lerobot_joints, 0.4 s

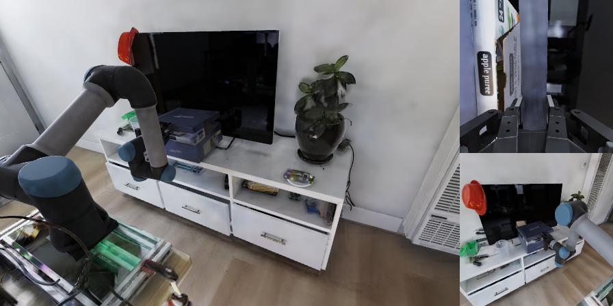R joints -172 -23 113 -268 -97 -92, 614 197 195, 100 3 -4, 4 4 100, 27. Camera -180 -632 698, 73 44 -52, 48 -87 -6
{"j1.pos": -171.5, "j2.pos": -22.7, "j3.pos": 113.4, "j4.pos": -268.1, "j5.pos": -96.9, "j6.pos": -91.8, "grip.pos": 32}

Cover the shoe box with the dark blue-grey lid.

{"j1.pos": -171.8, "j2.pos": -23.0, "j3.pos": 113.5, "j4.pos": -264.0, "j5.pos": -96.9, "j6.pos": -94.1, "grip.pos": 0}
